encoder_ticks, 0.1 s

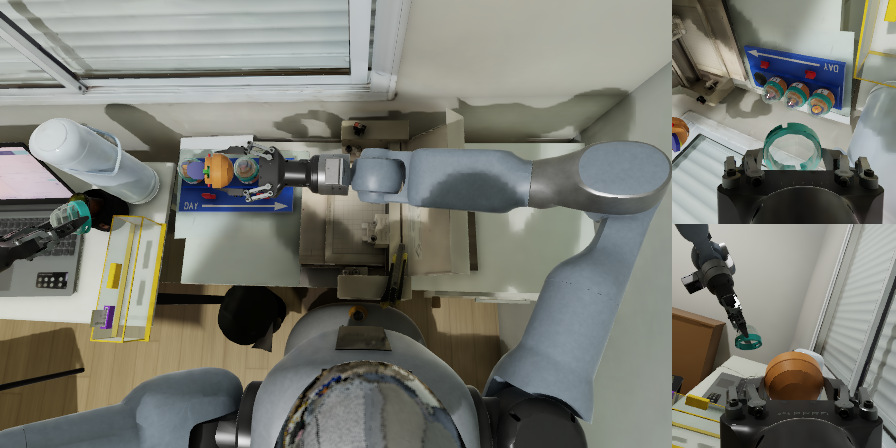R joints -146 -64 98 104 69 22 -1, 395 260 342, 5 100 -3, 96 -4 28, 64. L joints 53 50 40 -95 54 -4 -71, 308 535 322, 65 -47 -60, 15 85 -51, 64. Camera 145 9 1002, 22 5 -97, 1 -100 -5
386,1317,3162,3231,2832,2301,2031,64,2654,2615,2505,972,2668,1999,1241,64

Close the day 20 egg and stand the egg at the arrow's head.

374,1302,3172,3206,2875,2309,1983,23,2660,2622,2481,961,2646,1954,1222,22
